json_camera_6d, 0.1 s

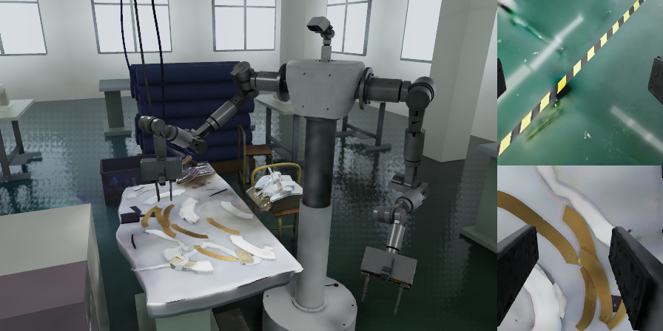R -357 137 1600, 1 94 34, -99 5 -11, 45. L 429 457 1232, -36 87 -33, -87 -18 47, 94. Base. Head -50 50. Camera 877, 0 -94 -34
{"right": {"position": [-0.357, 0.137, 1.600], "rotation": [0.125, 0.340, -0.932, -0.992, 0.051, -0.115], "gripper": 0.045}, "left": {"position": [0.429, 0.457, 1.232], "rotation": [-0.348, -0.456, -0.819, -0.866, -0.177, 0.467], "gripper": 0.094}, "base": [0.000, 0.000, 0.000], "head": [-0.870, 0.872]}

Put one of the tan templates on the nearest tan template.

{"right": {"position": [-0.376, 0.147, 1.648], "rotation": [0.166, 0.334, -0.928, -0.986, 0.066, -0.153], "gripper": 0.045}, "left": {"position": [0.429, 0.457, 1.233], "rotation": [-0.349, -0.455, -0.819, -0.866, -0.178, 0.468], "gripper": 0.094}, "base": [0.000, 0.000, 0.000], "head": [-0.867, 0.872]}
